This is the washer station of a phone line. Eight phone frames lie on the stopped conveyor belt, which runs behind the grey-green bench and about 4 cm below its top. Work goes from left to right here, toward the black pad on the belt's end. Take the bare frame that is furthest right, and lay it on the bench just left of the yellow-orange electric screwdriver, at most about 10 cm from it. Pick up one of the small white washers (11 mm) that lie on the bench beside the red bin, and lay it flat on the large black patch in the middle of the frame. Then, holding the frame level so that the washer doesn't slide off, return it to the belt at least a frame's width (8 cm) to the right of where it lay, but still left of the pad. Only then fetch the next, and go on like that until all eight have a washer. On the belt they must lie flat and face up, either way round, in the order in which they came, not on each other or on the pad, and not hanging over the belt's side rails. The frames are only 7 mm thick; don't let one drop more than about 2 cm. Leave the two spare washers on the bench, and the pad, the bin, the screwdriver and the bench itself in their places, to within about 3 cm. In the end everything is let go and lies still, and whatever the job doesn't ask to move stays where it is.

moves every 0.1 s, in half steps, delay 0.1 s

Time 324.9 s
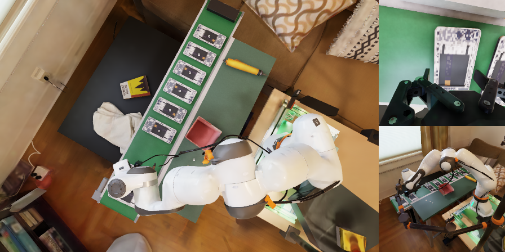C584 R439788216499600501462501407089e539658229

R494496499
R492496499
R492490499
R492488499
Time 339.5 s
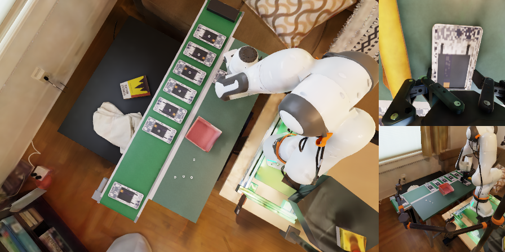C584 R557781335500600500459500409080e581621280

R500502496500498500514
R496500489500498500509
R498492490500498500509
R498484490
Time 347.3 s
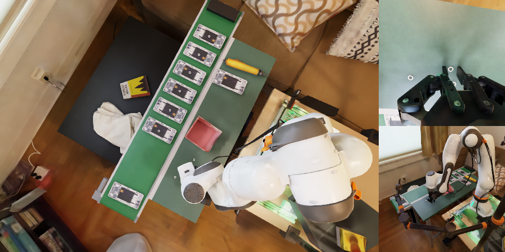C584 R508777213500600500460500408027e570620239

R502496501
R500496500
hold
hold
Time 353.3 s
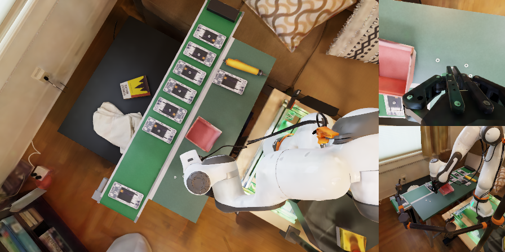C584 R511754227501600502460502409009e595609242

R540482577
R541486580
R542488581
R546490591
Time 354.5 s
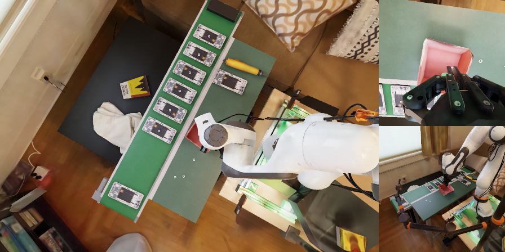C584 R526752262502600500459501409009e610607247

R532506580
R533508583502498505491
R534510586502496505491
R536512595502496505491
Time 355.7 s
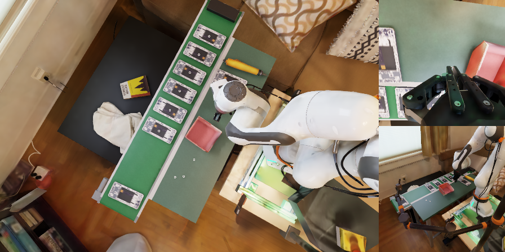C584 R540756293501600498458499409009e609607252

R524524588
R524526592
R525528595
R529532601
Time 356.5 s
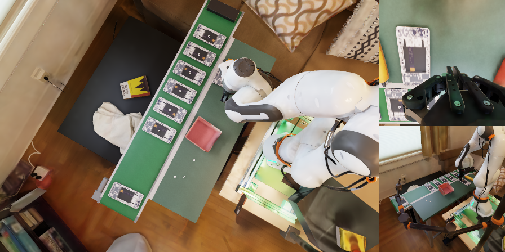C584 R549762314501600499458499409009e601609260

R524534588
R525544586
R523550579
R521552574
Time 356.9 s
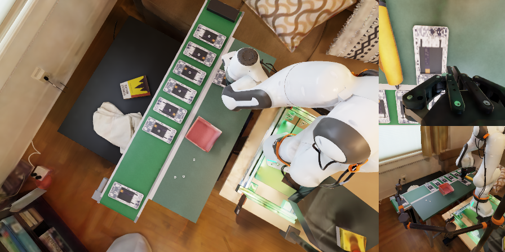C584 R553766326500600499458499409009e593611266

R519552566
R513544554
R504538539
R500534529
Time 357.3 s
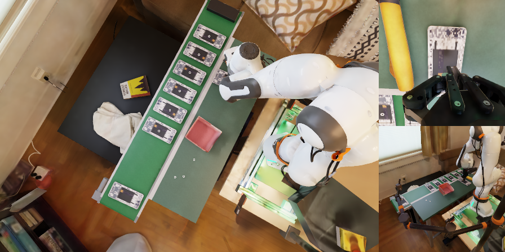C584 R556771333501600499459499409009e587615272

R499530517
R501528512
R502522510
R503516512
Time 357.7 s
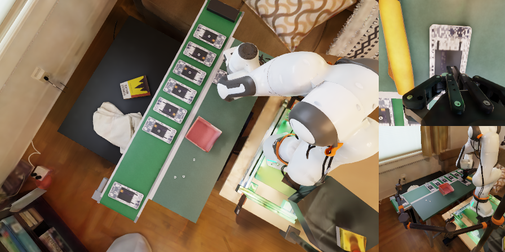C584 R556774334501600499459499409009e585617274

R502510514
R502508514
R500506513503500503540
R500506513503500503540
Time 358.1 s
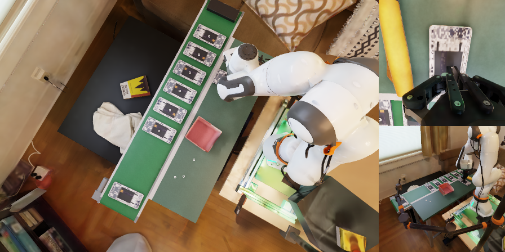C584 R556775333501600499459499409010e584617275

R501506512504500502540
R502506510502500501540
R500506504500500500540
R497504501500500500540
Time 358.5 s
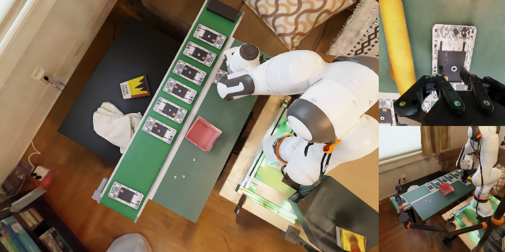C584 R557776335500600500459500409046e584618276

R497504501500500500538
R498504499500500500529
R500508500500500500519
R500510500500500500509
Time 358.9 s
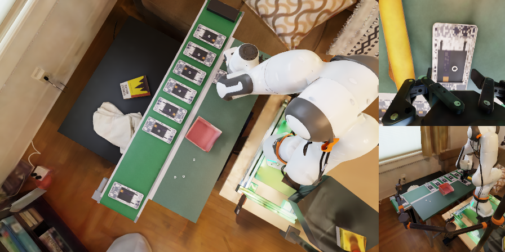C584 R556777335500600500459500409085e583618277

R503512499
R504514500
R504510500
R503504499
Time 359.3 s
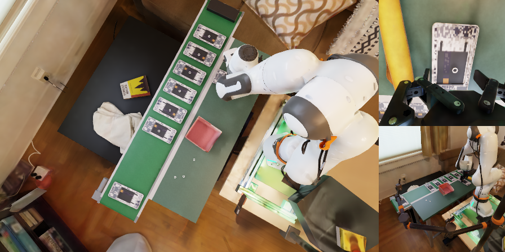C584 R556779335500600500459500409089e582619278

hold
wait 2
R502502501
R504504502
R504508500
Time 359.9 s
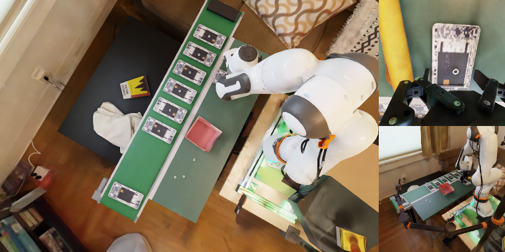C584 R556779335500600500459500409089e582620279

R503512499
R501510498
R501508498
R500504500
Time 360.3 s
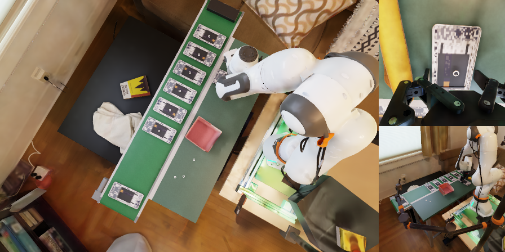C584 R557781335500600500459500409089e581620280

hold
hold
hold
R502500501500498500460
R500500500500498500460
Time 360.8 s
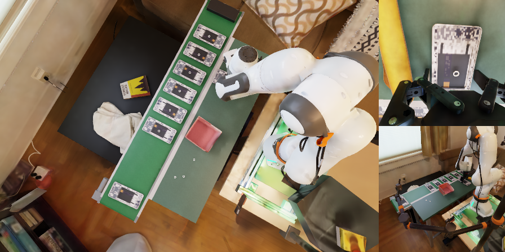C584 R557781335500600500459500409089e581620280

R500498500500500500460
R500498500500500500460
R500484500500500500460
R500468500500500500460
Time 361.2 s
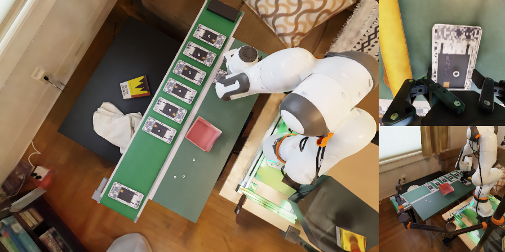C584 R557781335500600500459500409080e581620280

R501450498
R502432496
R481426474
R461426449
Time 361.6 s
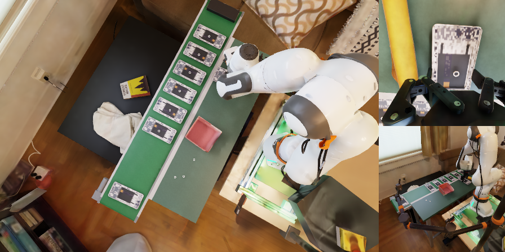C584 R556777337500600501460501408080e583618277

R445430427
R457446430
R459454426
R461458427496504498490
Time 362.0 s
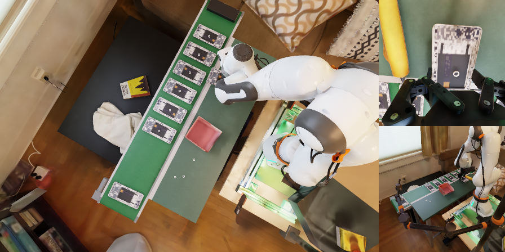C584 R548770333499600501461501408080e586615271

R453460424497506497490
R464464435497506497490
R459466431497504497490
R457468430
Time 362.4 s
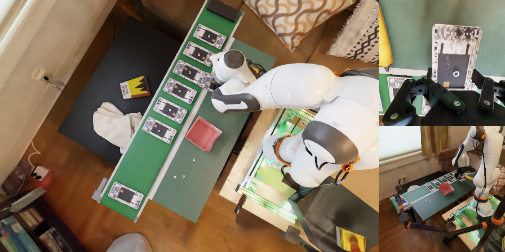C584 R539765324499600501460501408080e589613266

R449466424
R457470434
R453470435
R450470436497504497490
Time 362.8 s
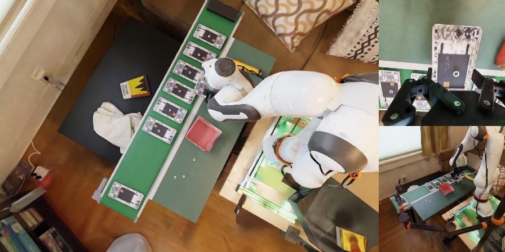C584 R531762316498600501460500408080e589612262

R443470432498506495490
R453474444500504496490
R450476442500504496490
R449476439500504496490
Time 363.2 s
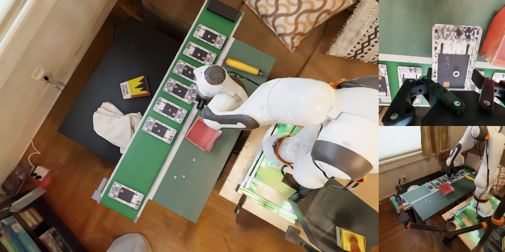C584 R521759308498600500459499409080e589611260

R442476434498504495490
R454480446499504493490
R452482445501504494490
R449486444501504494490
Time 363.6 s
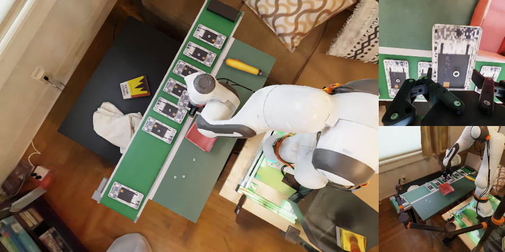C584 R512757299497600499458498409080e588611258

R440488440501504494490
R453492450501504492490
R449496448501504492490
R446498449501504492490
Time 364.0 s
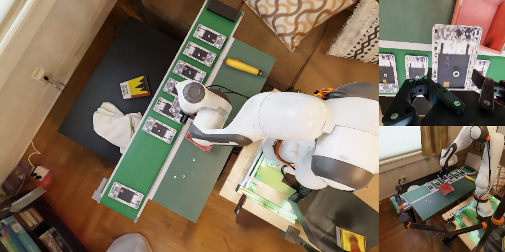C584 R503755291496600499458498409080e586612256

R438498443501504492490
R449498453501504492490
R445502451501504492490
R444504450503504493490
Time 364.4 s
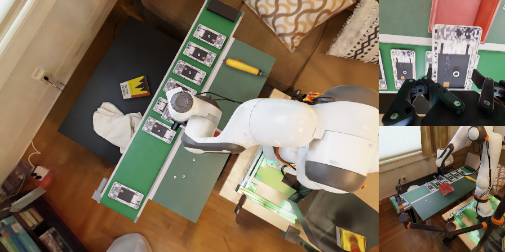C584 R494754283497600499457497410080e582613255

R438504443504504491490
R449504453504504491490
R445508451504504491490
R443512452503504493490
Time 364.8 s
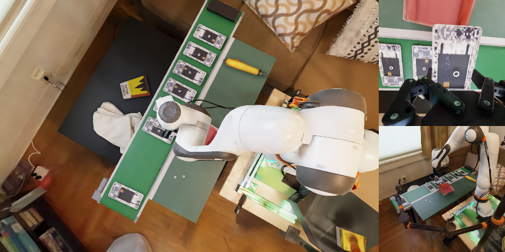C584 R486754276497600498457497410080e577615254

R435514449503504493490
R449512457503504493490
R446518455504504491490
R445522453506504492490
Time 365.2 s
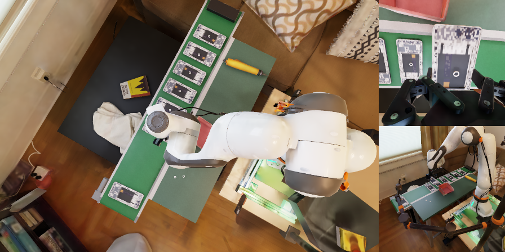C584 R477756269497600498457496410080e571618252

R435526449506504492490
R447522456506504492490
R447532458506504492490
R448540461505504494490
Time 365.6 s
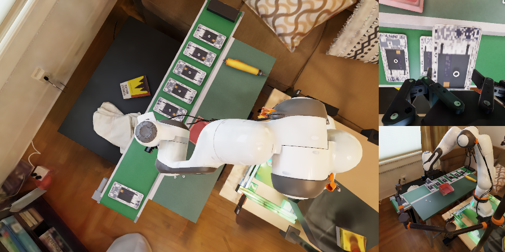C584 R468759260497600497456496410080e564623250

R442548458507504494490
R454542466507504494490
R455554469507502494490
R459564470507502494490
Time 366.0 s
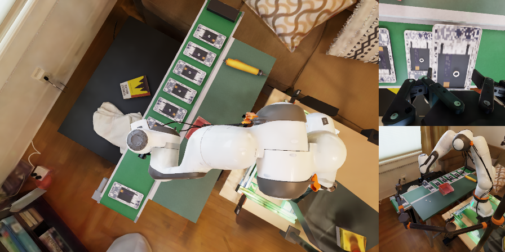C584 R460765254498600497455496411080e557629249

R456576471507502494490
R463564479507504494490
R471568487508502497490
R478566495508502497490
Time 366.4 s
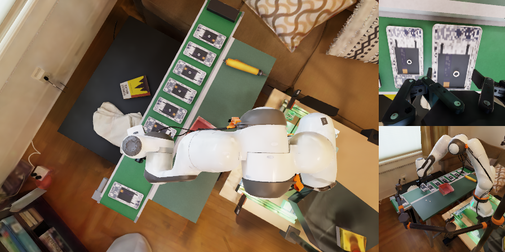C584 R456774249500600497455497411080e550637247

R484564497507502499490
R487556499507502499490
R488548497507502499490
R490538498507502499490
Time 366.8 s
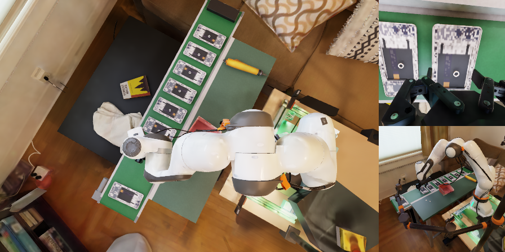C584 R454784248500600497455497411080e545643247

R490526498507502499490
R492520499507502499490
R494516499507502499490
R496514498507502499490
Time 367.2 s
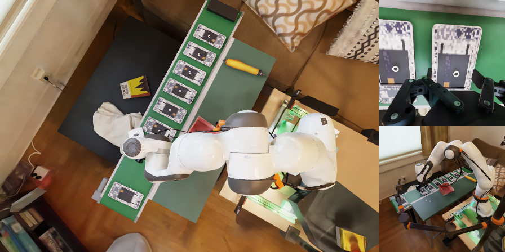C584 R453788248500600497455497411080e543646247

R496514498507502499490
R496512498507502499490
R501512498507500499490
R504510500506500501490
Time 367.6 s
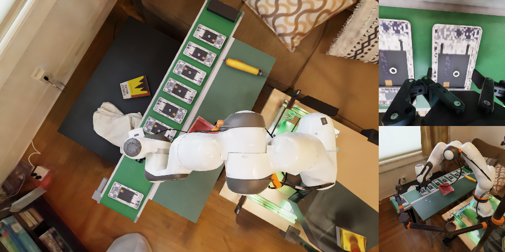C584 R453790248500600497454497411080e542648247

R504506500506500501490
R505506498507500499490
R507504499507500499490
R507504499507500499490
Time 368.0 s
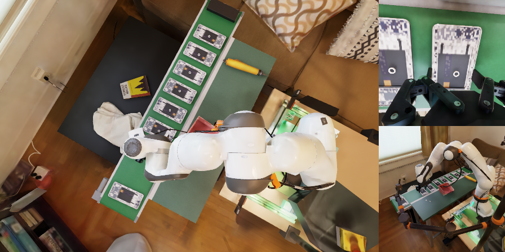C584 R453790248500600497454497411080e542648247

R507504499507502499490
R507504499
R506504501
R507504503
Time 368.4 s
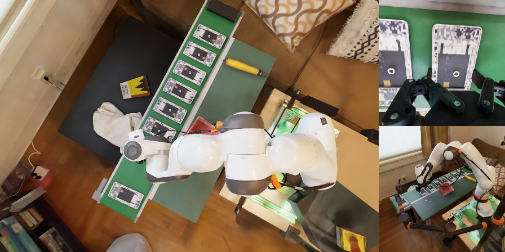C584 R453791248500600499454499411080e542648246

R506502505
R506502505
R506502505
R503500503500500500514
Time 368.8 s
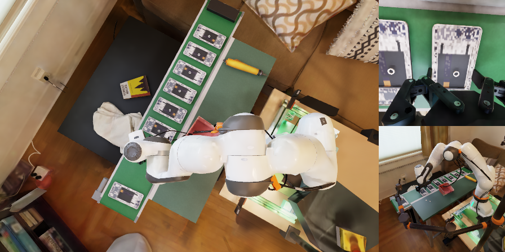C584 R453791248500600500454500411080e542648246

R500498500500500500510
R500492500500500500510
R499484502
R497472503
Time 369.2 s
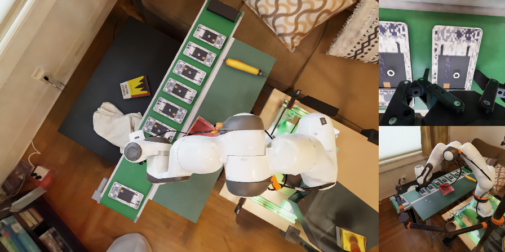C584 R453791247500600500454500411089e542648246

R496462505
R499446506
R503432508
R496432480
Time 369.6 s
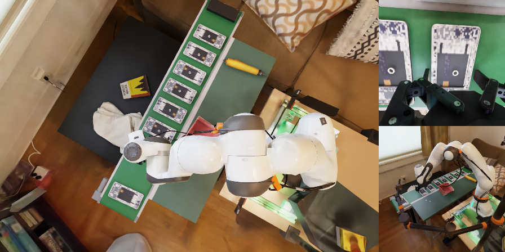C584 R452789247499600500454500411089e542647245

R487438452
R478446428500496496500
R468458415500496496500
R458466413500496496500
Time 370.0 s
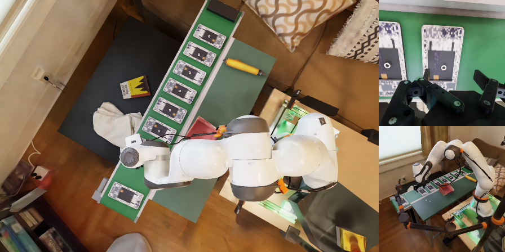C584 R450783241498600500454499411089e544645243

R453474415
R448482417
R443490417500498496500
R441494416
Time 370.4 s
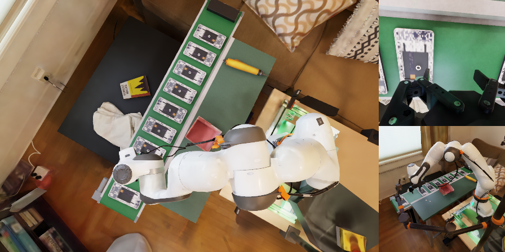C584 R446780227499600500456500410089e543647237

R451496443
R450496440499498497500
R449496437
R444496424499496497500
